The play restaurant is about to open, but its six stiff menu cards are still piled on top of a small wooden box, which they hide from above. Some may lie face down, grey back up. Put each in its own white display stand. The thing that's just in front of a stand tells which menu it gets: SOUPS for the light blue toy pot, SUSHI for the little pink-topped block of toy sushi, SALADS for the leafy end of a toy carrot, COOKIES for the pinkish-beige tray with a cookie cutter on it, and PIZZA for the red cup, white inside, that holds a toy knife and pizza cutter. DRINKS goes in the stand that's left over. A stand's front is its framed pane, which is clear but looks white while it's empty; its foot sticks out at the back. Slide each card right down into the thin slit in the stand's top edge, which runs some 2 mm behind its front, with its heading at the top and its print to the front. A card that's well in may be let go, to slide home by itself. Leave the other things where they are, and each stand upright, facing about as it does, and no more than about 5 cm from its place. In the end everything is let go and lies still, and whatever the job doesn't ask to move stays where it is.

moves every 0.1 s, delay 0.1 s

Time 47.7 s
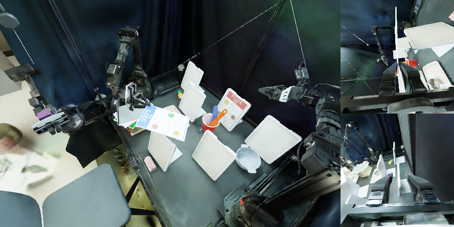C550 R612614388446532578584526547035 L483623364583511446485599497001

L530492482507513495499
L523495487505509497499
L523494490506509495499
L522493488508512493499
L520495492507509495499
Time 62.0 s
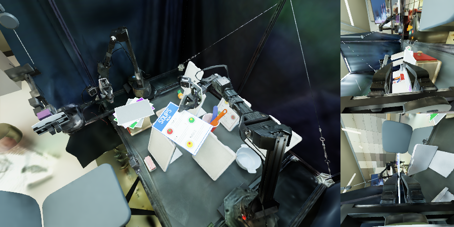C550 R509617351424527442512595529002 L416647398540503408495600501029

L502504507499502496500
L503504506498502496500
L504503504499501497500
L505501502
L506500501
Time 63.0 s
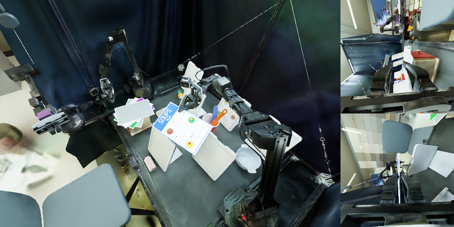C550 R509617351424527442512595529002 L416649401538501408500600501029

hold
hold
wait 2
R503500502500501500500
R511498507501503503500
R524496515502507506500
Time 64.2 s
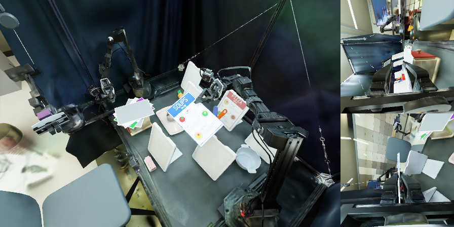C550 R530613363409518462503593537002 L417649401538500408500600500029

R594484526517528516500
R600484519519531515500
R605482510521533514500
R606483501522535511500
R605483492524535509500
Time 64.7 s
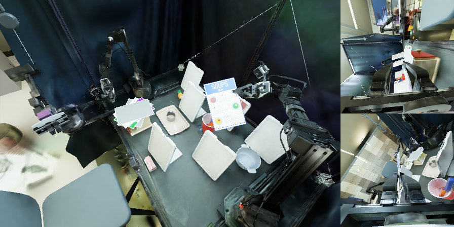C550 R574605373401499510506578563002 L417649401538500408500600500029

R602484483524536506500
R597485474523536504500
R590487468521534502500
R581488464519532500500
R570490462517530499500
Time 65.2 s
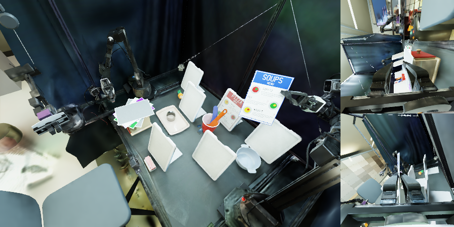C550 R618597363421480558542551575002 L417649401538500408500600500029

R558492463514526498500
R546495468511522498500
R533498475508516499500
R520500484505510500500
R510502494501504501500
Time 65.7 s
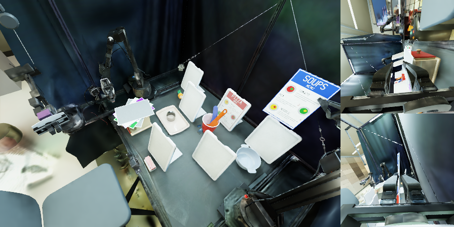C550 R640592349444469577570533564002 L417649401538500408500600500029

R504504499
R501504501
R501504501
R501504501
R501505501
R501504501
R501504501
R502503501
R501503500
R501502500
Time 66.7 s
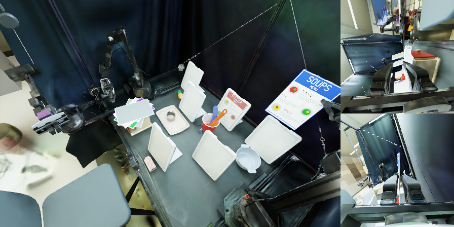C550 R642592348446468578571533562002 L417649401538500408500600500029

R511506495503505500500
R531515485507515498500
R538518479508520498500
R528512484505514499500
R512505493502506500500
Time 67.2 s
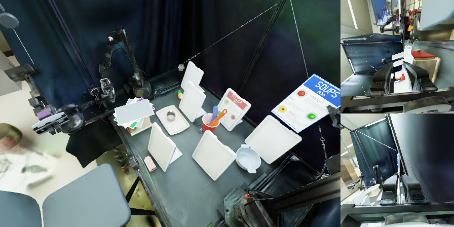C550 R650597343458464583580528553002 L417649401538500408500600500029

R502501500
hold
hold
hold
hold
hold
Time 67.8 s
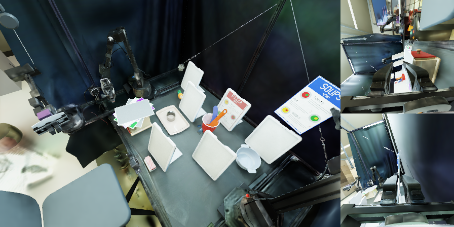C550 R652598342460463584581528551002 L417649401538500408500600500029

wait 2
R500501499 L500506499
R500502499 L500512499
R500503498501500500500 L499517499
R500503498 L500512499
R500503498 L501513499
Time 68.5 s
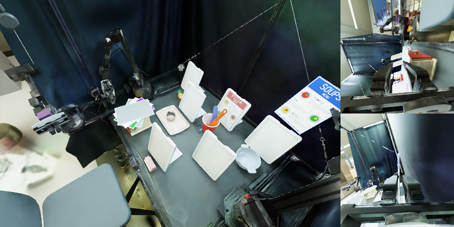C550 R652598342460462584582527551002 L416652401538500407499600500029

R500503499 L501514499
R500503499 L502516499
R500503499 L502513499
R500503498 L502512498
R500503499 L503512498
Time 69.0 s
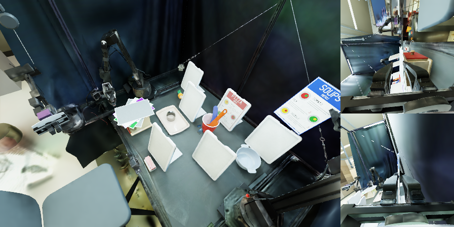C550 R652599342461462584582527551002 L416657401537500407499600500029

R500502499 L503512497
R500502499 L502511497
R500502499 L501507498
R500503499 L503506496
R500503499 L503505495
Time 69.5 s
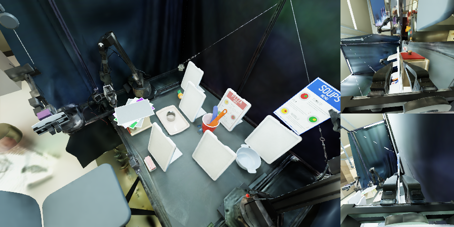C550 R652600342460462584582527551002 L417661400537500407500600500029

R500502498 L504505494
R500502499 L503504495
R500501499 L504503495
L503502495
R500502499 L504502494
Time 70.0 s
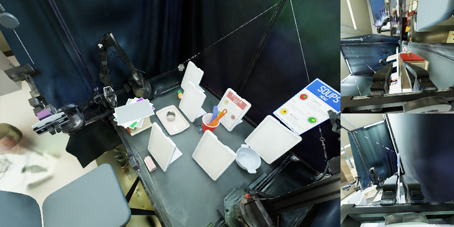C550 R652601342460462583581527551002 L417662398537500407499600500029

R500502499 L505502495
R500502500 L504502495
R500501499 L504502495
R500502499 L504502495
R500503499 L505502495
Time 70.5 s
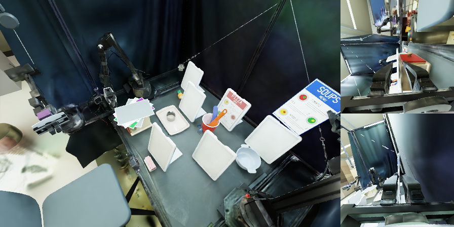C550 R651601342460462583581527551002 L418662396537500407499600500029

R500503499 L505501495
R500503499 L505501495
L504501496
L503501498
L503502499
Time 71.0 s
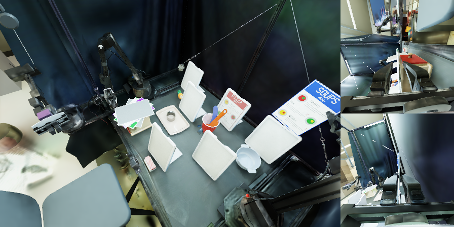C550 R651602342460462583581527551002 L418662394537500407499600500029

L503501499
L503501499
L503501500
L502501500
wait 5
R498502502497499498500 L500500500500501500471
R496504504495498497500 L500500500500501500471
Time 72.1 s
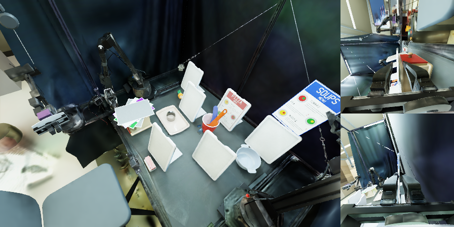C550 R651602341460462584581527551002 L419662394538500408500600500022

R495504506493498495500 L499500499500500500485
R494503507493497494500 L499500500
R493503506494497494500
R492504506495498494500
R491507505497498495500
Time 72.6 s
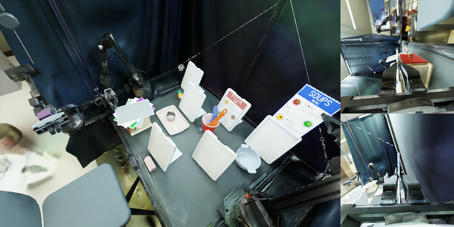C550 R650607343457472586581529551002 L419662394538500407500600500001

R491509503499498497500
R492511501
R493514500
R495511501
R495511501
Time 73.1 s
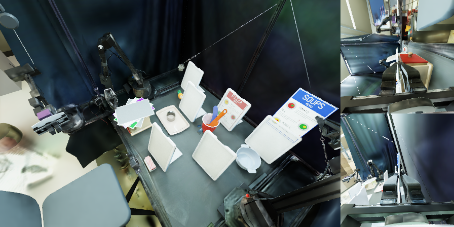C550 R648611343455475586582527551002 L420663394538500408500600500001

R494513500
R494516500
R494517499
R494517499
R495515499
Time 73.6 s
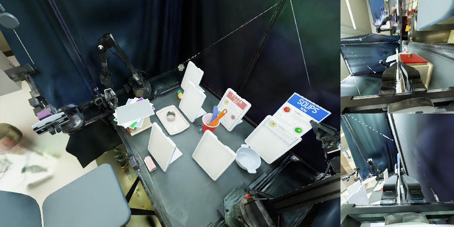C550 R646617342455475585582527551002 L420663394538500408500600500001

R496515499
R496515498
R495516498
R494517498
R495517498
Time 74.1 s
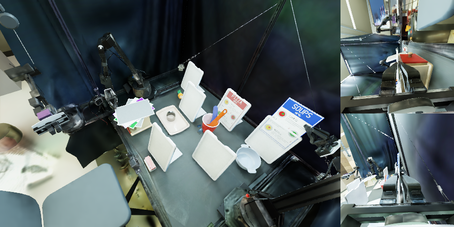C550 R644624341454475585581527552002 L420663394538500408500600500001

R496512499
R497510499499500500500
R497509498
R498508499499500500536
R499504499500500500536
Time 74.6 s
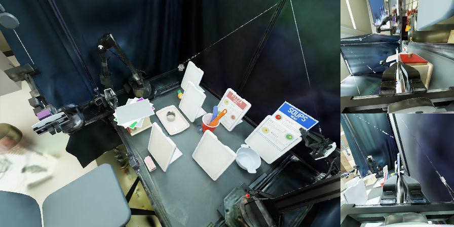C550 R643629341454475585581527552006 L420663394538500408500600500001

R500502499500500500525
R499501500500500500506
hold
hold
hold
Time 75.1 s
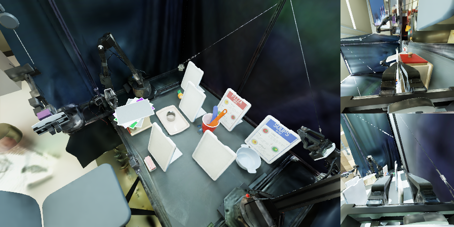C550 R643629341454475585581527552035 L419663394538500408500600500001

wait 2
R503495498 L500497500
R506491496 L500494500
R506489495 L500493500
R510480494 L500484500
R514472493 L501474500
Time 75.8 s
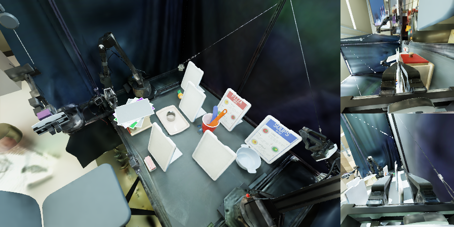C550 R644628339455475586581529551035 L419661394538500408500600500001

R515467493 L501467500
R515466493 L502464500
R509475496 L502476500
R504485499 L502489500
R501491500 L502497500
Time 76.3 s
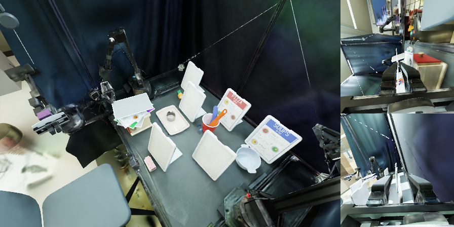C550 R649619337455475586581529551035 L419649394538500408500600500001

R501493500
R501493500
R501493501
R501494500
R500497500
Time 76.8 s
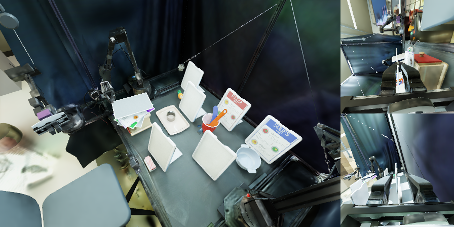C550 R650617337454475585581527551035 L419649394538500408500600500001

hold
hold
hold
L498496497498500503499
L495483486493498513499
L494460471486496527499
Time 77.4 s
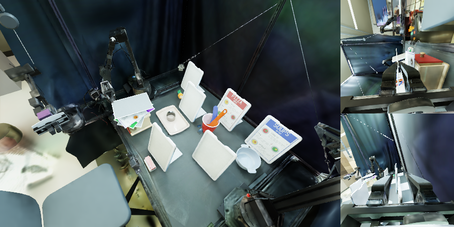C550 R649617337454475585581527551035 L419648393538500407498600499001

L501430457476493540499
L517398451465491547499
L542368455454488549499
L534404473467492532499
L553392489462490528499
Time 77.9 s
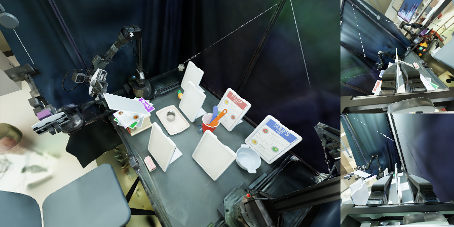C550 R649617337454475585581527551035 L427611376553487416447572455001

L574370509452488528499
L563399511462489521499
L571401531461487517499
L571399549458487514499
L556424541469489510499
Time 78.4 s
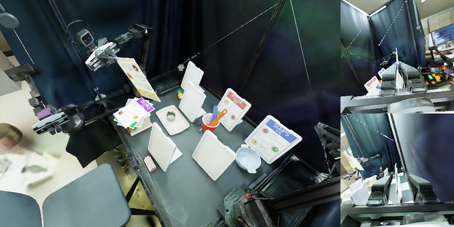C550 R649617337454475585581527551035 L455566382574465442443514419001

L546441542475490506499
L529458531481494503499
L520471521487496502499
L506486506495499501499
L498493497
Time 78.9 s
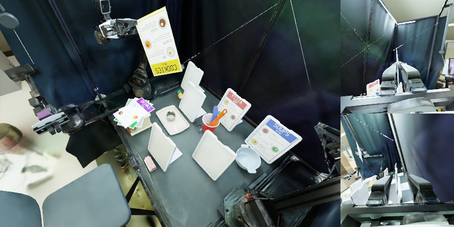C550 R649617337454475585581527551035 L474545399584458465454481413001

L497495495
L497496495
L497497495
L497498495
L498498496
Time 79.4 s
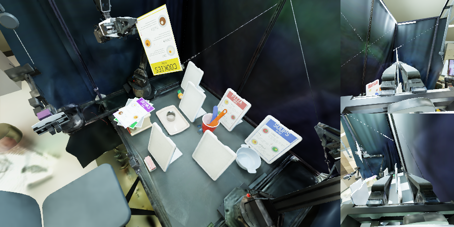C550 R649617337454475585581527551035 L474544399584458465454480414001

L499499498
hold
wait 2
L501498500499498499499
L504493499496494498499
L508486497492488496499
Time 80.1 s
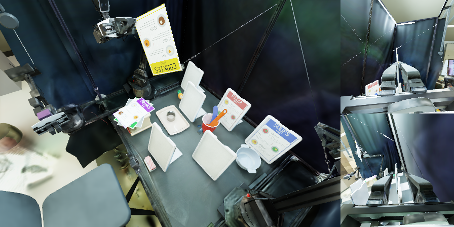C550 R649617337454475585581527551035 L473543398583456466454480413001

L513479496487482494499
L518475494484477491499
L522475491482474488499
L527478489481472484499
L532483488480472481499
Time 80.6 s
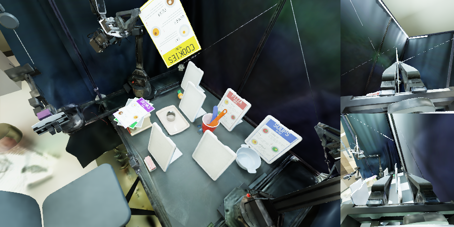C550 R649617337454475585581527551035 L480534394581442502478465409001

L538489488482472478499
L543496490485473476499
L547503494488475475499
L549509498491478475499
L547512502493481477499
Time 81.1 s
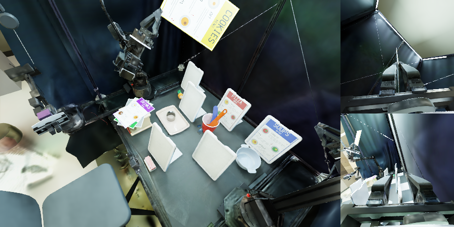C550 R649617337454475585581527551035 L498533386547424544497449414001

L540513506495484480499
L530511509497488485499
L518505510498493490499
L506498510498497495499
L498494509497499498499
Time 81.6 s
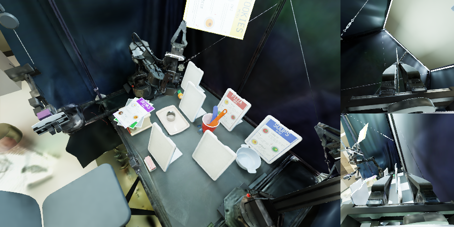C550 R649617337454475585581527551035 L513540385518417553501447415001

L495493508497500499499
L495493508497501499499
L496493509
L496493508
L496493508
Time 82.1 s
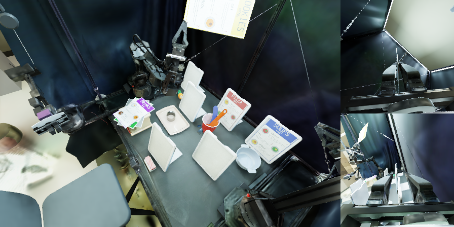C550 R649617337454475585581527551035 L514540385517417553501446416001

L496493507
L497495506
L498497504
L499498502
hold
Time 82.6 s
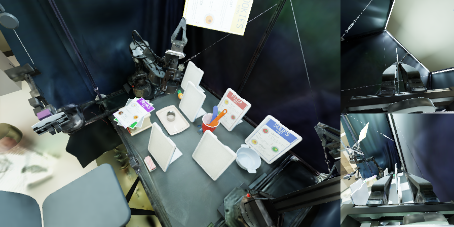C550 R649617337454475585581527551035 L513539387517418555500444417001

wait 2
R497496504
R493494508501499501500
R490492511501497501500
R486492514501496501500
R488494512501497501500
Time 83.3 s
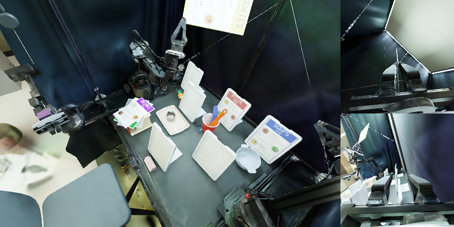C550 R648615339454474585581526552035 L513539387517418555500444417001

R488494511501497501500
R487493511501497502500
R486492512501497502500
R486493512501496502500
R485493512501496502500
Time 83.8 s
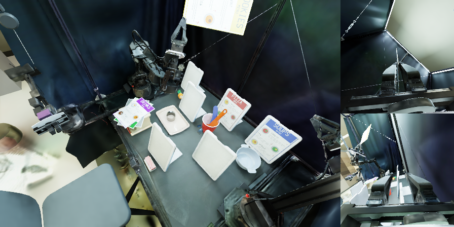C550 R644611343452472583580525555035 L513539387517418555500444417001

R485493513501496502500
R485493513501497502500
R488495510501497502500
R488495509501497502500
R487494509501497502500
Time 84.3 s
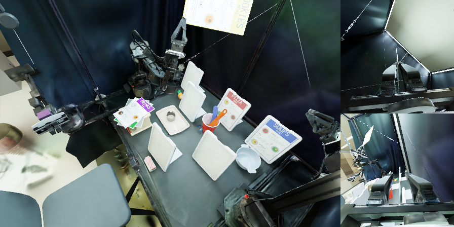C550 R640608347449470581577525558035 L513539387517418555500444417001

R485492511501497502500
R484493512501497502500
R484493511501497502500
R485493511501497502500
R485493511501497503500
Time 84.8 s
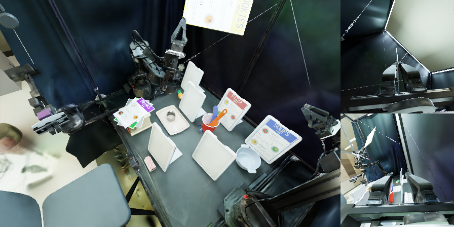C550 R635604351447468579575525561035 L513539387517418555500444417001

R488496509501497502500
R476487516502495504500
R464477524503493505500
R452471530504491507500
R449470529505491508500
